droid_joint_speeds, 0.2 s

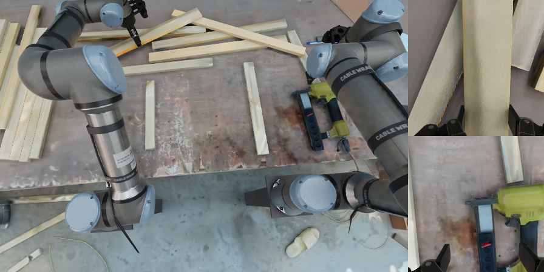R joints -90 -81 -119 -70 90 0, 401 -488 186, -1 0 -100, 0 -100 0, 88. L joints -87 -138 -64 -69 89 69, 787 260 45, 0 -2 -100, -91 -41 1, 56. Camera -3 -24 895, 30 -1 -95, -8 -100 -1

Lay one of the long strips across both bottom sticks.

[0.00, 0.00, 0.00, 0.00, 0.00, 0.00, 0.00, -0.05, 0.19, -0.14, -0.04, 0.00, -0.05, 0.82]
